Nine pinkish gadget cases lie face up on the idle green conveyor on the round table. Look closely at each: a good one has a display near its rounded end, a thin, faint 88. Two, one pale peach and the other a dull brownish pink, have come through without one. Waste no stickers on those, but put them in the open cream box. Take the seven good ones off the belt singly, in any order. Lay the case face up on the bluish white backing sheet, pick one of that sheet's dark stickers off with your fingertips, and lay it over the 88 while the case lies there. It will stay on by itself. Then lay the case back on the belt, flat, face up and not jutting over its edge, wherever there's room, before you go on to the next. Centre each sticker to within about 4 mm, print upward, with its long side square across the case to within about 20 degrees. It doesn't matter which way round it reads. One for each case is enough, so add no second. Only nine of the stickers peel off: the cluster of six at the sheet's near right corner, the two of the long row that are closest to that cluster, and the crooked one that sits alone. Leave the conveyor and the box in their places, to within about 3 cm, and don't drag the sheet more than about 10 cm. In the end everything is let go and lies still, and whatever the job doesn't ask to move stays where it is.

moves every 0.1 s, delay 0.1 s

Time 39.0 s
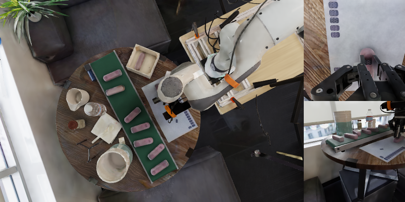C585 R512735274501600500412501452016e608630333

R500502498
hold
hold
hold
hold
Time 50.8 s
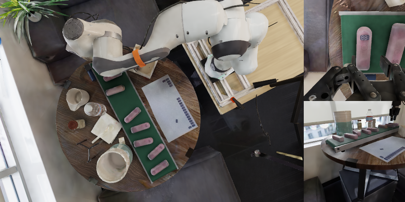C585 R434721312498600499548500412045e555642322

R538500465501508497500
R534501474502506498500
R525501489502505499500
R517501499503504499500
R511501505503503500500
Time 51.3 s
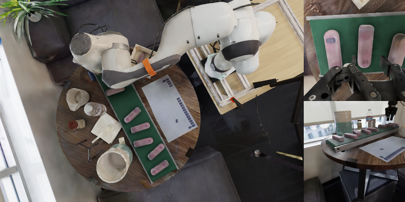C585 R442720299500600497543498410045e561639320

R509502506503502500500
R508502505503502500500
R507501505503502500500
R506500504503502500500
R504500502
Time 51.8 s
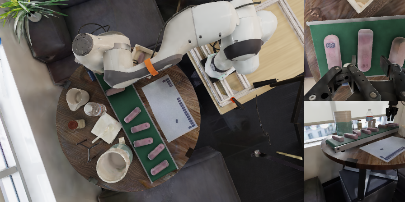C585 R444720300501600498542498409045e562638320

R502500501
hold
R498500502
R498500501
hold
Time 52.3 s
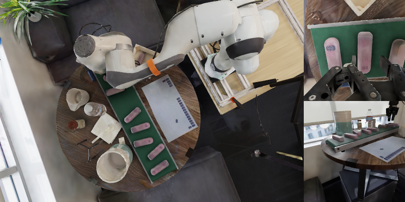C585 R445720301501600500541500409045e563638321

hold
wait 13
R499505501
R500509501
R500520501
R500529501
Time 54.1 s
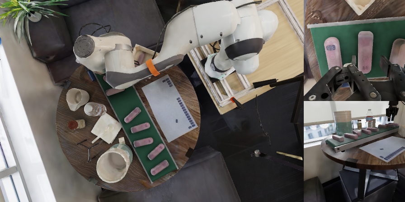C585 R445721301501600500541500409044e562638321

R501531501
R503528501
R504517501
R505508501
R505502501
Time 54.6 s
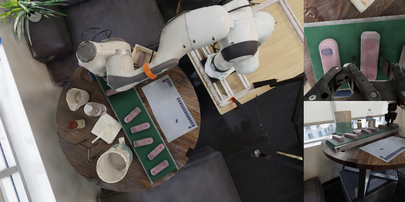C585 R444731301501600501541501409044e560639319

R505500501
R505500501
R505500501
R505500501
R506499500
R505498499
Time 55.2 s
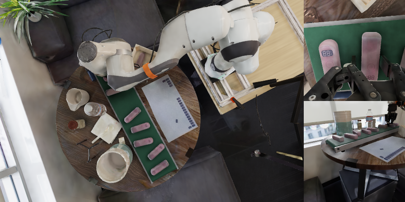C585 R444731301501600501541501409044e560639320

R504498499
R502499499
hold
R499501498
R499501498
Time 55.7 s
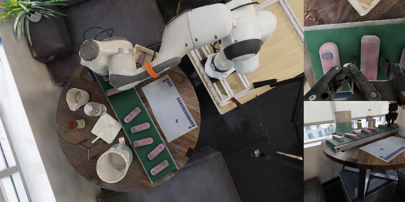C585 R445731301501600501541500409044e561638320

R499501498
R498501499
R498501499
hold
hold
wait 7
